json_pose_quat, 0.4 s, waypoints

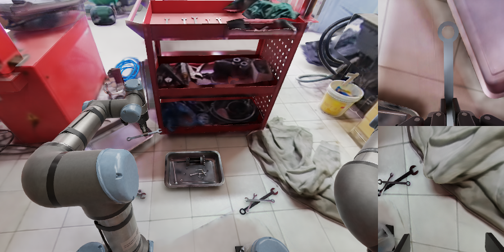R 223 -717 271, 0 38 -93, 0 -93 -38, 88. L 573 192 187, 0 -1 -100, 95 32 0, 11. Camera -106 -15 959, 69 -3 -73, -3 -100 1
{"right": {"position": [0.223, -0.717, 0.271], "rotation": [0.193, -0.981, 0.002, -0.001], "gripper": 0.088}, "left": {"position": [0.573, 0.192, 0.187], "rotation": [0.002, 0.585, 0.811, -0.004], "gripper": 0.011}}

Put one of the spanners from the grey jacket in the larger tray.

{"right": {"rotation": [0.194, -0.981, 0.002, 0.000]}, "left": {"position": [0.619, 0.375, 0.102], "rotation": [0.004, 0.458, 0.889, -0.005], "gripper": 0.000}}
